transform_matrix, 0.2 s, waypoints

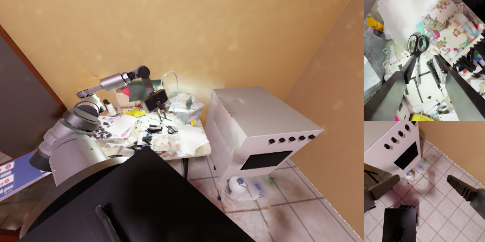R 597 -381 274, 50 0 -87, -1 -100 0, 92. L 486 516 122, 9 -28 -96, -100 -4 -8, 32. Base. Head 42 42. Camera 128 40 620, 56 49 -66, 66 -75 0
right matrix: 0.865 -0.006 0.501 0.597 -0.008 -1.000 0.001 -0.381 0.501 -0.005 -0.865 0.274; gripper: 0.092
left matrix: 0.012 -0.996 0.086 0.486 -0.959 -0.036 -0.280 0.516 0.282 -0.079 -0.956 0.122; gripper: 0.032
base: 0.000 0.000 0.000
head: 0.733 0.732

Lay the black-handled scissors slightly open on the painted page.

right matrix: 0.865 -0.006 0.501 0.597 -0.008 -1.000 0.002 -0.381 0.501 -0.005 -0.865 0.274
left matrix: 0.000 -0.998 0.056 0.488 -0.969 -0.014 -0.248 0.513 0.248 -0.054 -0.967 0.104; gripper: 0.031
base: 0.000 0.000 0.002
head: 0.732 0.732
